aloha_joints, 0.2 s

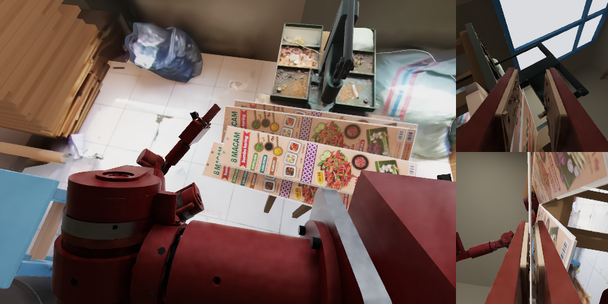R joints -11 50 -11 -68 27 -61 93, 277 -196 700, 27 96 4, 19 -1 -98, 2. L joints 19 80 -124 -28 -112 88 61, 443 410 721, 71 -59 38, -50 -5 86, 15. Camera 27 244 1387, 37 14 -92, 16 -98 -8
[0.328, 1.395, -2.169, -0.484, -1.948, 1.533, 1.069, 0.20, -0.190, 0.878, -0.195, -1.180, 0.469, -1.056, 1.615, 0.02]

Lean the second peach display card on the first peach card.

[0.404, 1.447, -2.143, -0.653, -1.959, 1.457, 1.044, 0.16, -0.140, 0.899, -0.176, -1.092, 0.420, -1.118, 1.630, 0.00]
